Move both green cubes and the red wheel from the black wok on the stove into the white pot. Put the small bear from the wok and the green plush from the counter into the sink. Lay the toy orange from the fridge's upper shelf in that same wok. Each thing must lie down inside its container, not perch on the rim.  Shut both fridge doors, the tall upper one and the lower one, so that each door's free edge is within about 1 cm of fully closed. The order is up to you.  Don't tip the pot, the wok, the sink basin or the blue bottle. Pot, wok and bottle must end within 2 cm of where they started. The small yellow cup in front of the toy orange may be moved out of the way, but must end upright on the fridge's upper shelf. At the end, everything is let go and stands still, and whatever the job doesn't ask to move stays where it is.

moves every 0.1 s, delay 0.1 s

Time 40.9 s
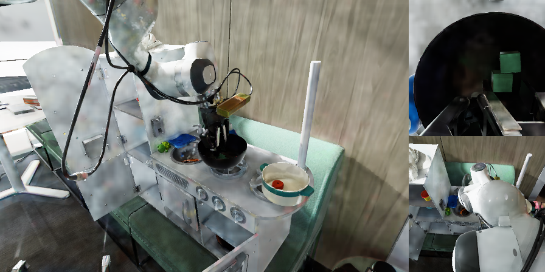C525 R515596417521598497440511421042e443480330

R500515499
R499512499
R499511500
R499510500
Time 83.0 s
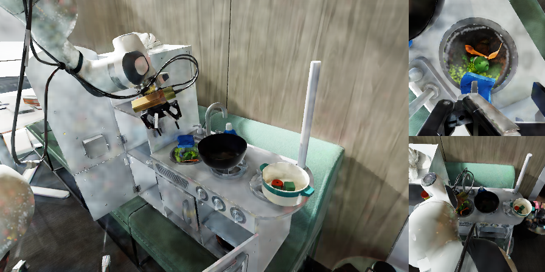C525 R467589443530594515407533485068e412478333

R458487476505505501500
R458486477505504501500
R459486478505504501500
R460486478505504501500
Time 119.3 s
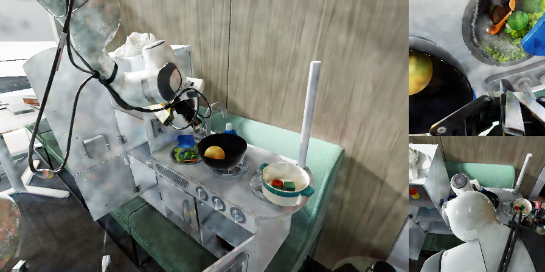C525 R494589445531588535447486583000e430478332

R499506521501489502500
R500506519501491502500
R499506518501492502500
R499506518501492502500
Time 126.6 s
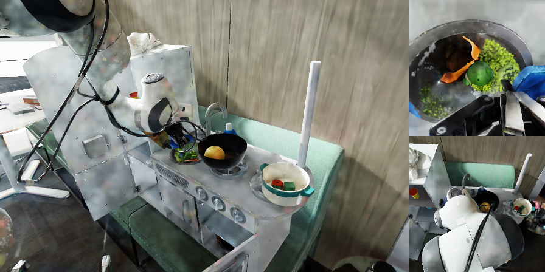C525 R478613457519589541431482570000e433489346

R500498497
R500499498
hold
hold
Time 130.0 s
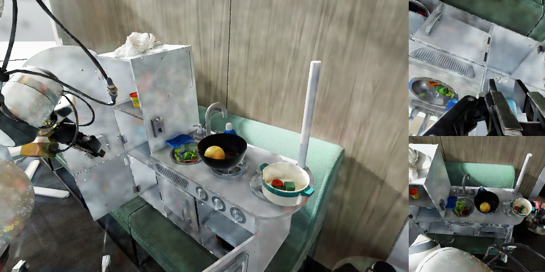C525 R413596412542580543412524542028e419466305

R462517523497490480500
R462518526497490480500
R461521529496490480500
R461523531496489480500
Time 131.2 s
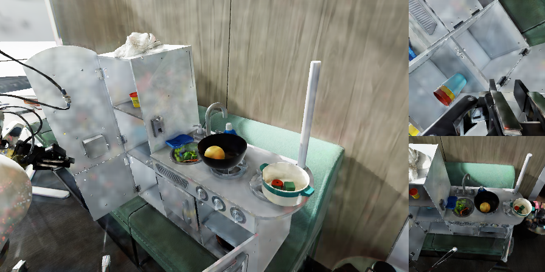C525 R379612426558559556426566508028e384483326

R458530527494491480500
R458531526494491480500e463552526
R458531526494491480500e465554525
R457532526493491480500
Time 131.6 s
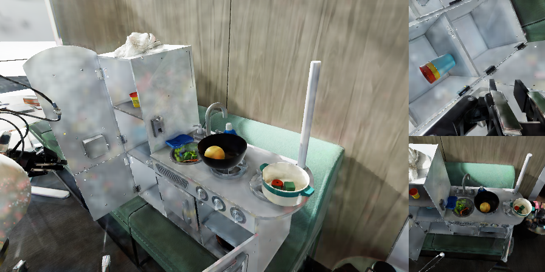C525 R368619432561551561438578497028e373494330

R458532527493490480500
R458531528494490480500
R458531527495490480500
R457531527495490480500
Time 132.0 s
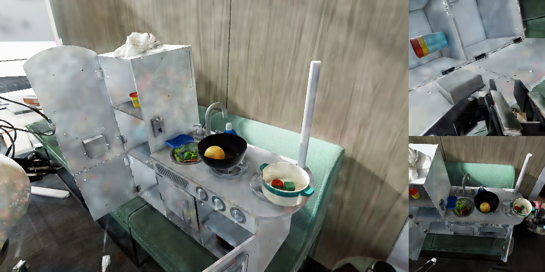C525 R356625437562544565452587487028e365506334

R458532529495490481500
R460533531495490481500
R469534536495491482500
R478535541496493484500
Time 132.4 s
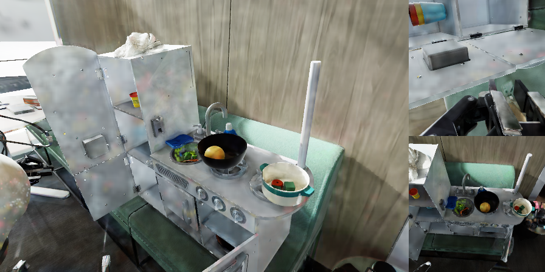C525 R345632444560536572469593479028e359519337

R492534545496495487500
R503532548497497490500
R507525538498499493500
R510522535498500495500
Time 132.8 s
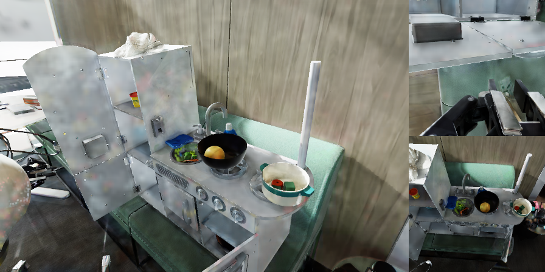C525 R343639454559531575480595476028e358532340

R509520531498500497500
R508519529497500498500
R505518523497500499500
R504518521497500499500
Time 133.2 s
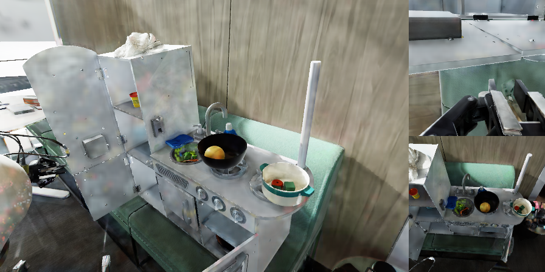C525 R347641461560529575483596477028e360539344

R503518519497500499500
R503517517497499499500
R503517516497499499500
R503517515497500499500
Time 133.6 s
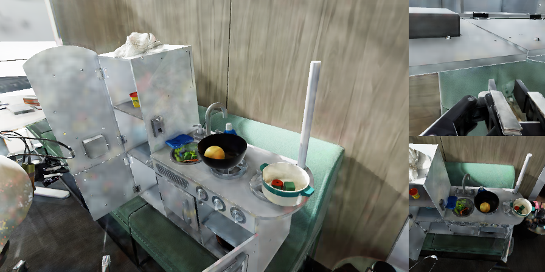C525 R349643465560529575483596477028e361542346

R503516515497500499500
R503516515497500499500
R503516514497500500500
R502515512497500500500
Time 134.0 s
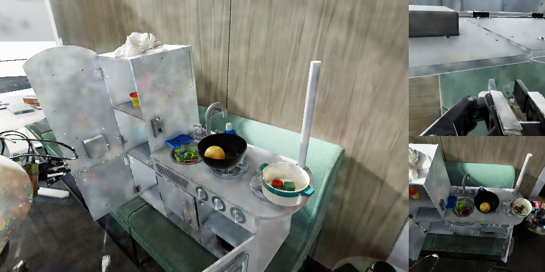C525 R350644468560529575483596477028e362545347

R501514509497500499500
R500513507496499499500
R499513506496499499500
R499513505497500499500
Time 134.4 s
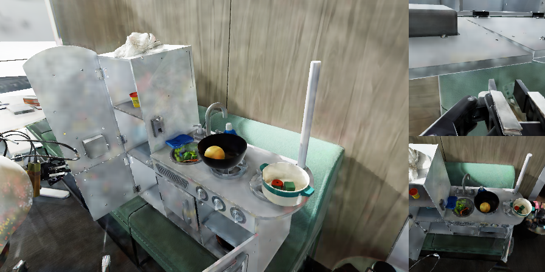C525 R351644469560529575483596477028e363546348

R500512505497500499500
R499511505
R498507504
R497503503
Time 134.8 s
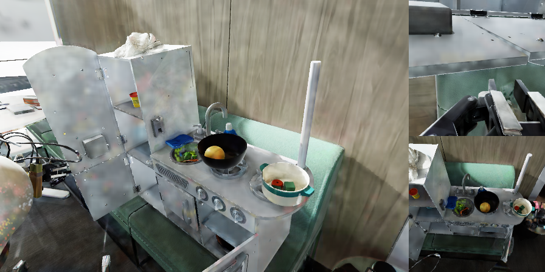C525 R351647470560529575485596475028e363548348

R496500501
R497500499
R499500497
R501500497
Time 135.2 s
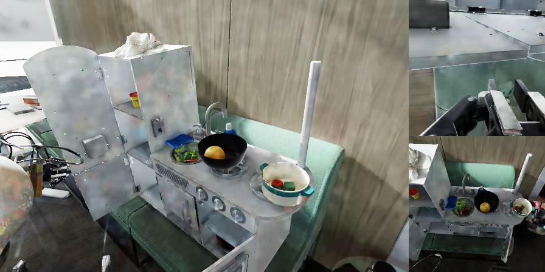C525 R350647471560530575484595474028e364550349

R502500497
R503499498
R502499498
R502499498
R502499498
R502499498
R502499498
R502499498
R502499498
R501499498
R501498499
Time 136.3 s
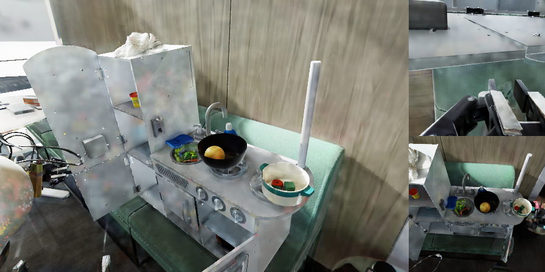C525 R350648471560530574484595474028e364549349

R500498499
R500497499
R509495489501500501500
R518492480503500501500
R525491471506501502500
R529489466510500503500
R532488465513500503500
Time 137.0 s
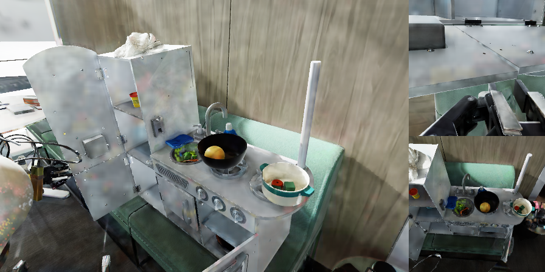C525 R355648466562530573482595476028e363545348

R535488464514500504500
R540487467515500504500
R543487470516501504500
R546486474516501504500
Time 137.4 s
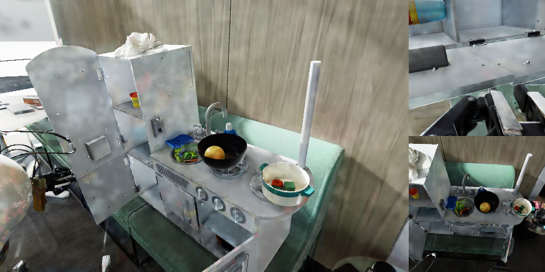C525 R364648456562523575478597489028e359538344

R548486478517501504500
R549486483517501505500
R550485486517500505500
R551485491517500505500
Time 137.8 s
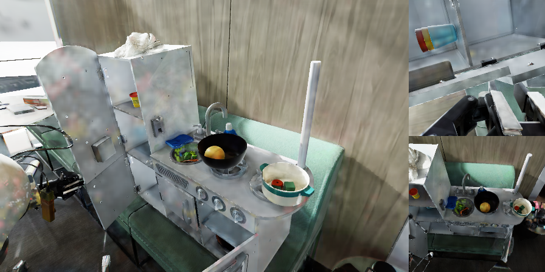C525 R377646449564514576474596504028e357535341

R551485494516500504500
R551486498516501504500
R550486502517501504500
R549487506517500504500
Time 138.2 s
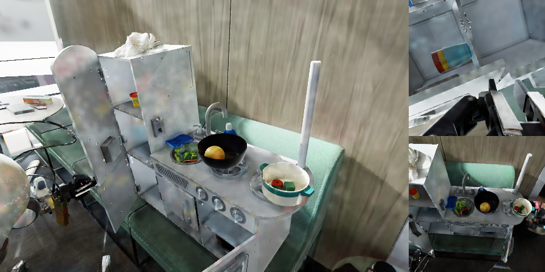C525 R392644446565506575469593519028e357535340

R549489510517500504500
R550491514517500504500
R551492517516500504500
R551493521515499503500
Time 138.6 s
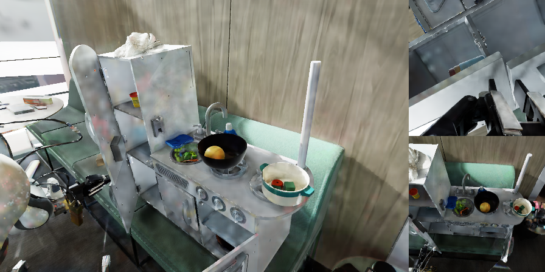C525 R405642446568499574466588533028e358536342

R550493523513499503500
R547494526511498502500
R544494528509498501500
R539495529507498501500
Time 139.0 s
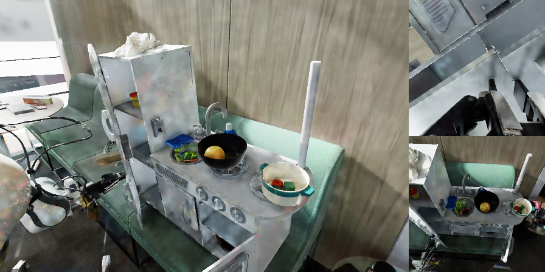C525 R419640449569492572464583543028e361540345

R535497530505498501500
R524499526503497501500
R520501526502497501500
R517502526502496502500
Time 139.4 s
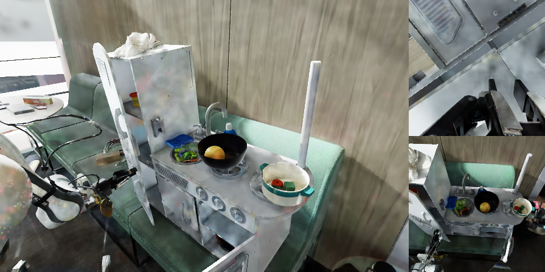C525 R428638453570489570465581547028e364541348

R513503524501496502500
R513503525501496502500
R513503525500496501500
R512503525500496501500
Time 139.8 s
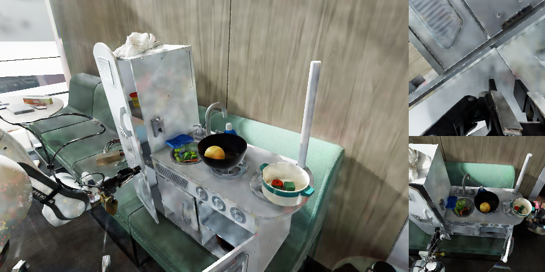C525 R432637455570488570465580548028e365542350

R510503523500496501500
R509503523500496502500e511508509
R509503523500496502500
R509503523500496502500
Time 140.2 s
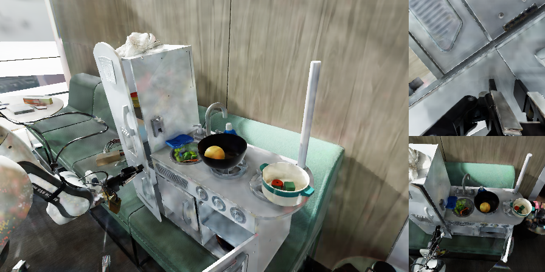C525 R434637457570488570465580548028e367543351

R510504523500497502500
R507504521500497502500
R505504520500496502500
R504504518500496501500
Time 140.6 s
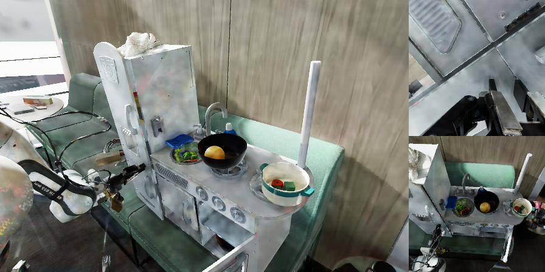C525 R436636459570488570465580549028e368543352

R503505517500496501500
R503505517500496501500
R503505517500496501500
R503504515500497501500
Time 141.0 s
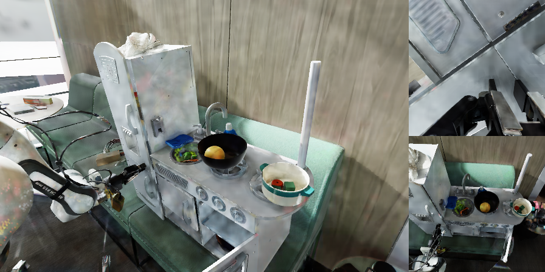C525 R436637460570488571464580548028e368543352

R503503511
R501502506
R500500503
R501499502
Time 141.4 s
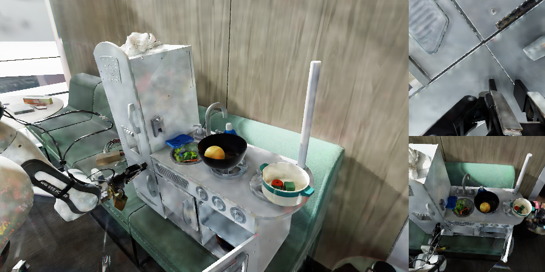C525 R436638462568489572463580547028e369545353

R502498501
R502498501
R502498501
R494496493500500500540
R486494484500500500540
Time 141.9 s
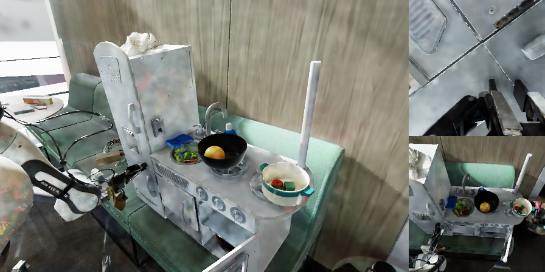C525 R436638463568489573463580547030e369545353

R478492476500500500540
R471491467500500500540
R475490467500501500540
R477488463500502500532
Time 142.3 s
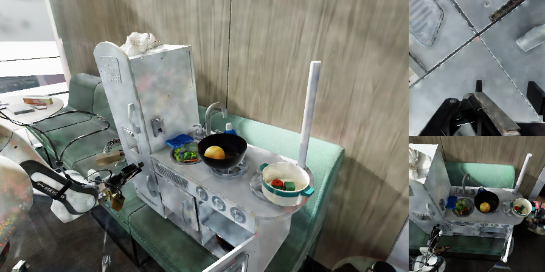C525 R432638462566489574461580546063e367545351

R481487461500504500523
R483486460501505500514
R487487464501505500505
R488487465501505500500
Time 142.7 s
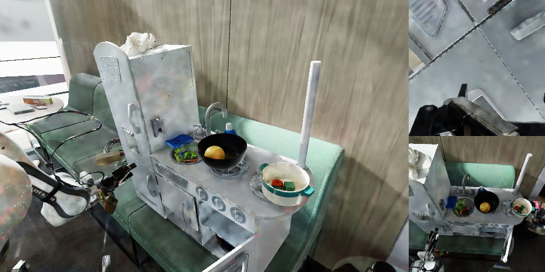C525 R426638458565490575460580545090e364543348

R489487466501505500500
R490488467501505499500
R490488467501504499500
R490488468500504499500
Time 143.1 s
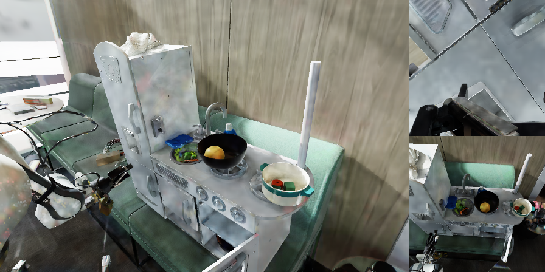C525 R424637455565489575460580546090e362541347

R490488468500504499500
R491488468500505500500
R493488470501505500500
R494489472501505499500
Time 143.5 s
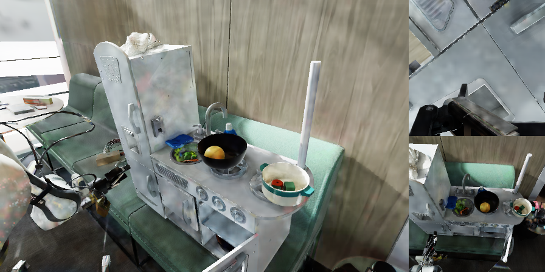C525 R422637453565490575460580545090e361540345

R496489473501504499500
R497490474500504499500
R497490475500504499500
R497490475500504499500
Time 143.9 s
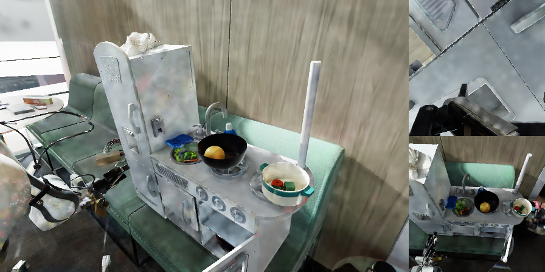C525 R421636452566489575461580546090e361539345

R497491478500504499500
R499494483499503499500
R502496490
R504499496
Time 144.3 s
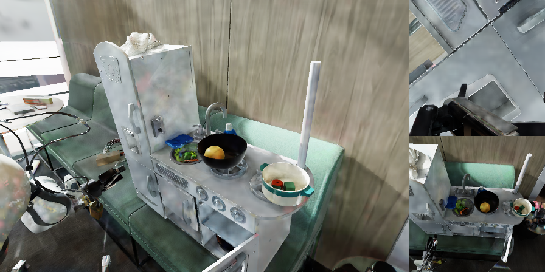C525 R420634447567489573462579548090e359536343

R504500500
R503501503
R502502504
R501502504
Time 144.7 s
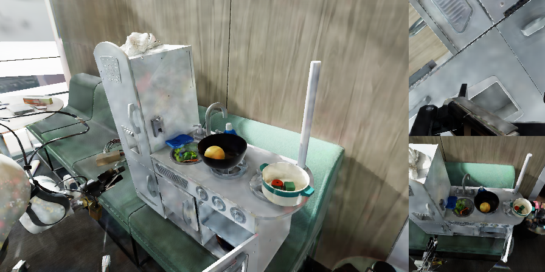C525 R420633445568489572463580547090e359535343

R501502504
R500502504
R499502504
R498502504
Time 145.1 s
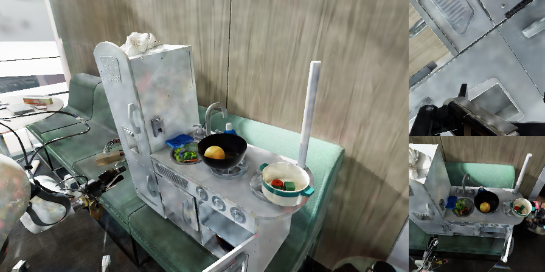C525 R421633445568489572463580547090e360535343

R498502503
R499503502
R500503501
R500503501
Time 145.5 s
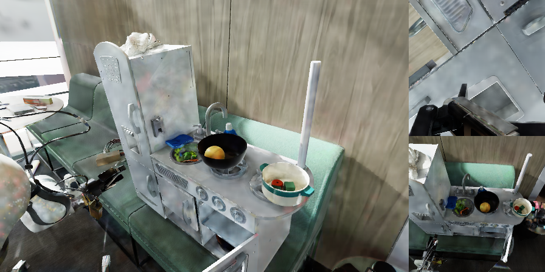C525 R421633446568489572463580547090e360535343

R500503500
R500502500
hold
hold
hold
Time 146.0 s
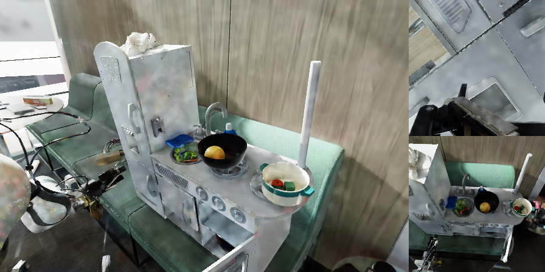C525 R421634446568489572463580547090e360535343

hold
hold
hold
hold
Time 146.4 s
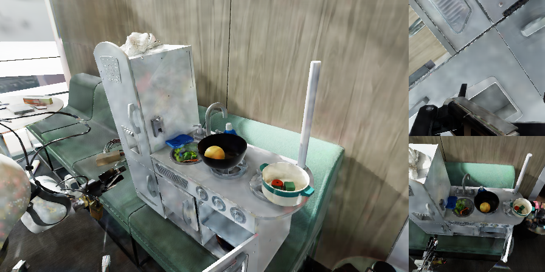C525 R421634446568489572463580547090e360535343

hold
hold
hold
hold
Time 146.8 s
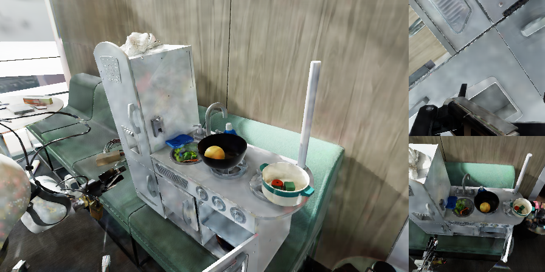C525 R421634446568489572463580547090e360535343

hold
hold
hold
hold
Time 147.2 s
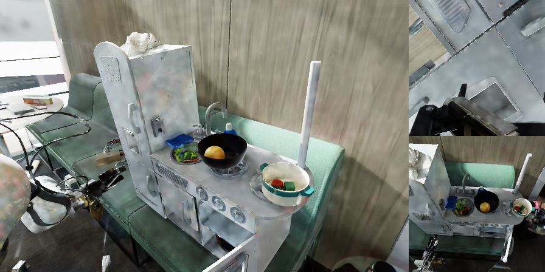C525 R421634446568489572463580547090e360535343

done
